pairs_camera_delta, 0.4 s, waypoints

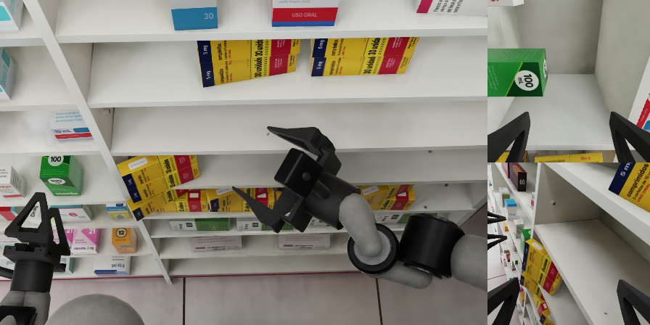R 19 -1 788, -80 -42 44, 50 -86 9, 87. L -309 70 950, 6 -92 39, 0 -39 -92, 70. Camera 810, 0 -40 -92

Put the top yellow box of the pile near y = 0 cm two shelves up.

R: position x=-67 y=+61 z=+140 rotation rx=-2.3 ry=-13.0 rz=+0.6 grip=+1 | L: rotation rx=+0.1 ry=+0.0 rz=+0.0 grip=-1
